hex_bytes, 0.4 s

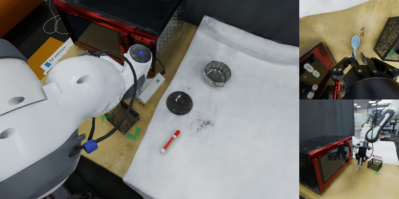R -91 800 452, -19 97 18, -61 3 -80, 31. Camera 830, 0 89 45, 100 0 0

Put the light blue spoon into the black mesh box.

8048088597FF80380FA94
